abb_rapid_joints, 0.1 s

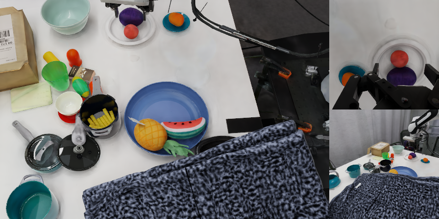R joints -9 39 -17 -88 14 127 72, 657 -272 108, 3 0 -100, 98 -20 3, 88. Camera 606 569 943, -3 -50 -86, -100 8 -1
MoveAbsJ [-8.6,38.9,-17.4,-88.5,13.7,126.8,71.6], vmax, fine, tool0;
g_MoveTo 87.6;

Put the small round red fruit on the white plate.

MoveAbsJ [-4.5,26.8,-19.8,-102.9,10.3,127.4,73.3], vmax, fine, tool0;
g_MoveTo 87.8;
